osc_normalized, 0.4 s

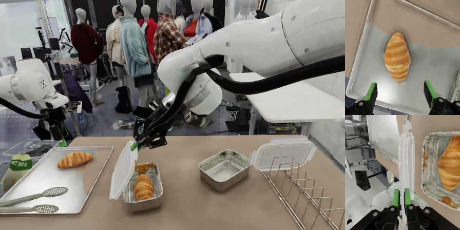R 415 114 190, -17 72 -67, 15 -66 -74, 6. L 590 460 119, 4 -10 -99, -93 -38 0, 77. Camera -145 -41 554, 91 5 -41, 3 -100 -5

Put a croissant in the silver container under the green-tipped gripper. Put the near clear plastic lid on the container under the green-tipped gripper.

[0.049, -0.236, -0.159, 0.003, 0.003, 0.002, 1.00, 0.036, -0.033, -0.199, -0.002, 0.003, 0.030, -0.92]
